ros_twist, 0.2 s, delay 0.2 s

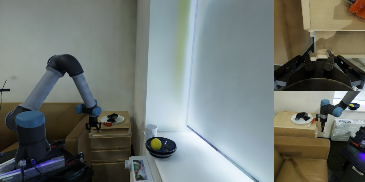R 499 174 -13, 0 0 -100, 69 -72 0, 56. Camera -216 -844 527, 80 59 -13, 60 -80 1

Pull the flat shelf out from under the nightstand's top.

twist: {linear: {x: -0.009, y: -0.008, z: 0.000}, angular: {x: 0.00, y: 0.00, z: 0.00}}
gripper: {position: 0.056}
